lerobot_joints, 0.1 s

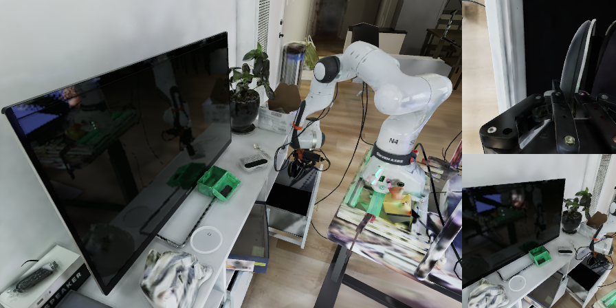R joints -32 74 -1 -105 25 181 21, 378 -301 351, -1 -1 -100, 98 20 -1, 9. Camera 12 960 1301, 49 -67 -56, -81 -58 0
{"j1.pos": -32.5, "j2.pos": 74.2, "j3.pos": -0.7, "j4.pos": -105.3, "j5.pos": 24.8, "j6.pos": 180.9, "j7.pos": 21.0, "grip.pos": 11}

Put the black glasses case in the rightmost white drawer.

{"j1.pos": -33.3, "j2.pos": 87.2, "j3.pos": -1.6, "j4.pos": -88.4, "j5.pos": 23.3, "j6.pos": 176.2, "j7.pos": 20.9, "grip.pos": 0}
